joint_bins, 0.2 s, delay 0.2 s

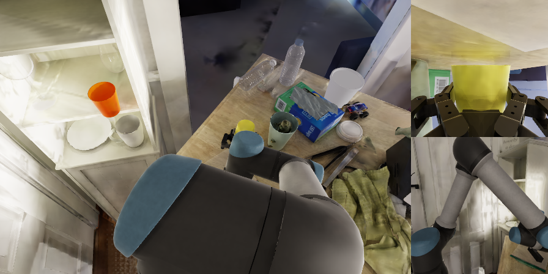R joints -221 -63 110 -26 -278 -3, 604 -295 47, 80 -49 -35, 53 85 0, 66. Camera 149 -4 793, 54 -17 -82, -32 -95 -1

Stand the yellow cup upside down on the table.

128 128 128 128 128 128 96
